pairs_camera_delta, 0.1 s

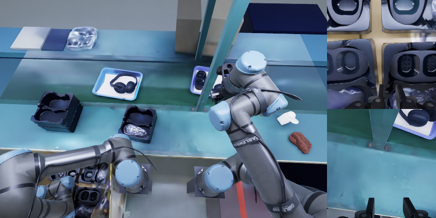R 267 -38 798, 2 31 95, 99 -12 2, 42. L -649 594 1175, 5 47 88, 100 4 -7, 18. Camera 1068, -1 -46 -89

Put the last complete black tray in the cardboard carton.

R: position x=+0 y=+0 z=+0 | L: position x=+1 y=-33 z=-54 rotation rx=+0.0 ry=+0.1 rz=+0.0 grip=-1
